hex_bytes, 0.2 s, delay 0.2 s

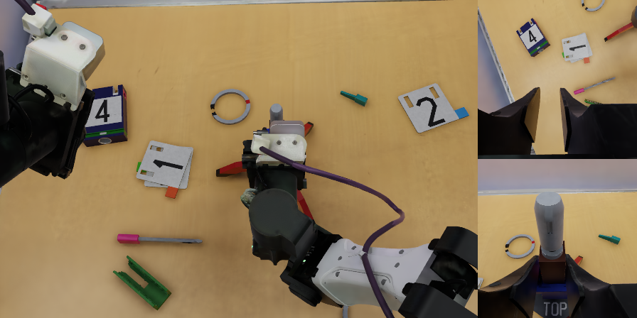R -18 712 384, 3 -1 100, 100 3 -3, 31. L -251 532 308, 17 65 75, 88 25 -41, 25. Camera 854, -9 90 43, 99 10 0

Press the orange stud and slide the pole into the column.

8607F77F97FC814820E9A800800800800800800B0B
